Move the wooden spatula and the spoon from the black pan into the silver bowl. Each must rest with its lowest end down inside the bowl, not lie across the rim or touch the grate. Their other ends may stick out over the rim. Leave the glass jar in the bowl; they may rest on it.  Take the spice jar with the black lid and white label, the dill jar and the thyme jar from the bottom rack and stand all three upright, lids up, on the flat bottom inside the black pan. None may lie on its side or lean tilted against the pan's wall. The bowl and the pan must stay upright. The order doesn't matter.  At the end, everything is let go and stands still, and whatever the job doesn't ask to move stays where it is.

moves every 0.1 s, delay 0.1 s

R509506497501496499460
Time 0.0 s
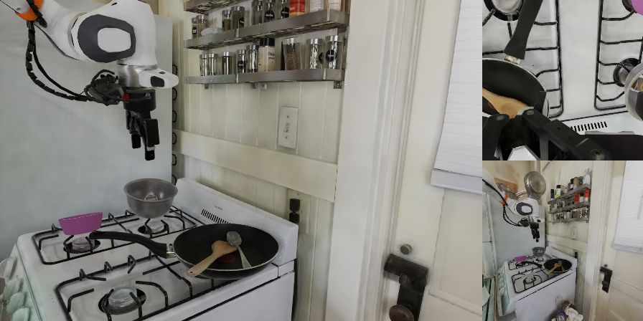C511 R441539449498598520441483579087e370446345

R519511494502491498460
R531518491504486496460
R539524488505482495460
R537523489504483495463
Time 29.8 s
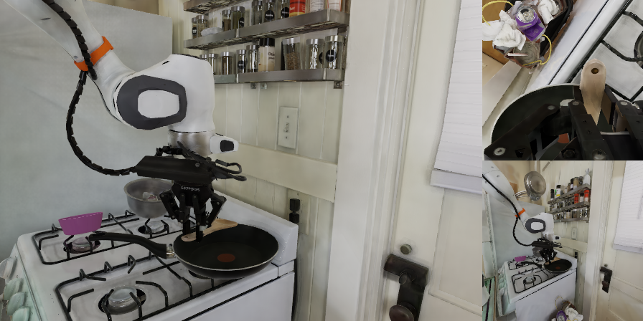C511 R477571406501600506404499529023e389444350

R472481523500507501490
R472481523500507501490
R470481524500508502490
R466480528500509502490
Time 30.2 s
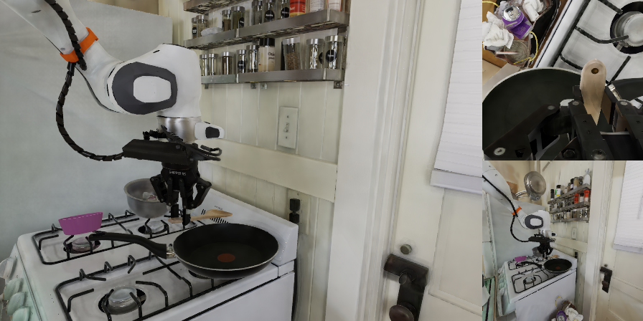C511 R470566415501600504407499537023e385444348

R472483524500507502490
R471482526501508502490
R469482527501509503490
R465480531501510503490
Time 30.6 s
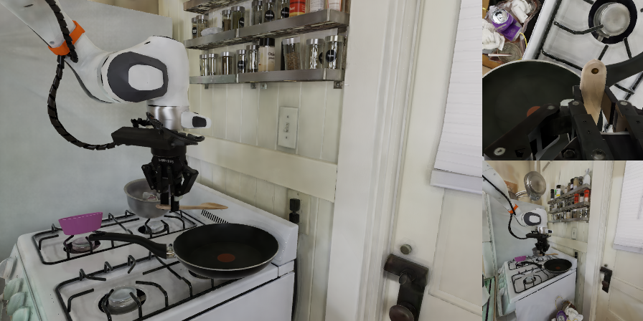C511 R462562422501600502410500544023e383444347

R471483526501507503490
R470483527501507503490
R468483528500509504490
R464482531500510504490
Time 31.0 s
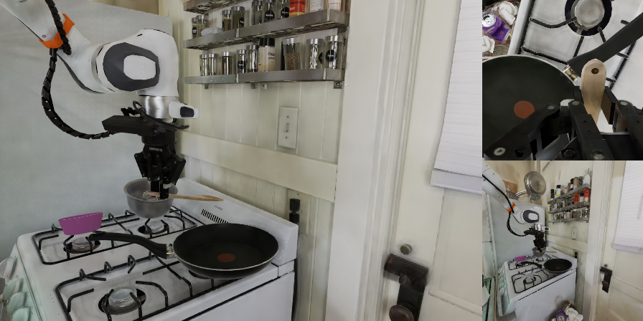C511 R455557430500600501414499551023e381445347

R470485526501508503490
R470485527501508503490
R468485528500509504490
R465484532500510504490
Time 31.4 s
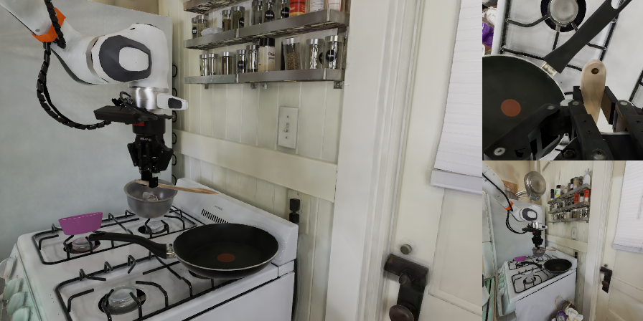C511 R447553438499600500419499559023e380444348

R471487527500508504490
R470489528500508504490
R469491530499509505490
R466490534499510505490
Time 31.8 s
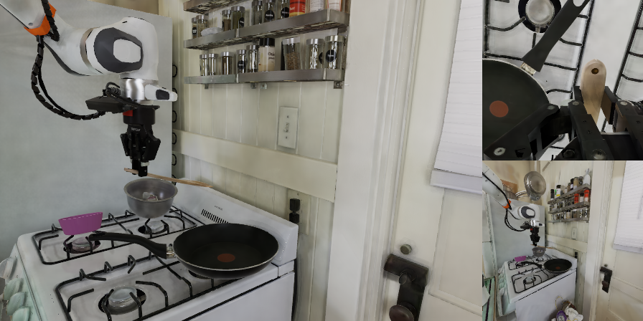C511 R439549446498600500424499565023e379444350

R472493529499508505490
R471493530499508505490
R470493531499509505490
R466492535498510505490
